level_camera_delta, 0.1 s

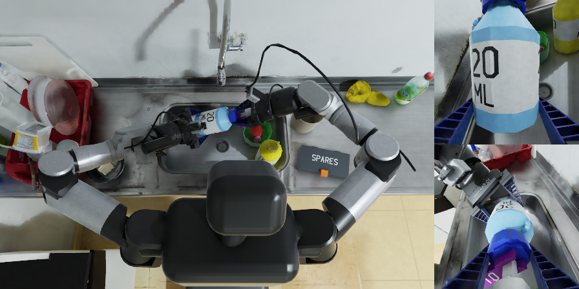R 61 941 440, -87 50 -1, 10 19 98, 56. L -51 1008 439, 70 53 48, 25 44 -86, 88. Camera 1218, 0 94 33, 100 0 0

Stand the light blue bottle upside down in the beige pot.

R501499500527484500459 L500500500500500500460
